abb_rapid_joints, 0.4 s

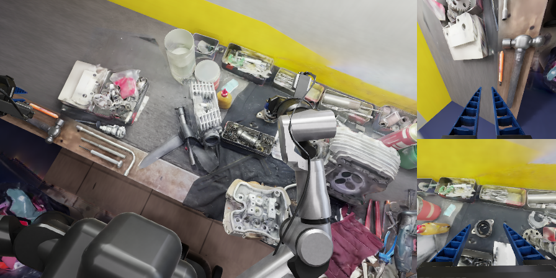R joints -91 -56 55 -64 101 -71 112, 621 -197 108, 54 18 -82, 18 -98 -10, 75. L joints -105 131 -93 -95 -69 -72 15, 306 566 126, 45 2 -90, -89 5 -44, 21. Camera 182 -132 1004, 26 11 -96, 41 -91 0
T_ROB_R: MoveAbsJ [-90.6,-55.9,54.6,-63.9,101.3,-71.1,112.2], vmax, fine, tool0;
T_ROB_R: g_MoveTo 75.0;
T_ROB_L: MoveAbsJ [-104.7,131.1,-93.3,-95.4,-68.7,-71.6,14.5], vmax, fine, tool0;
T_ROB_L: g_MoveTo 21.5;

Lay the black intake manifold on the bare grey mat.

T_ROB_R: MoveAbsJ [-86.5,-51.7,59.5,-63.9,102.9,-67.2,115.7], vmax, fine, tool0;
T_ROB_R: g_MoveTo 75.9;
T_ROB_L: g_MoveTo 22.0;
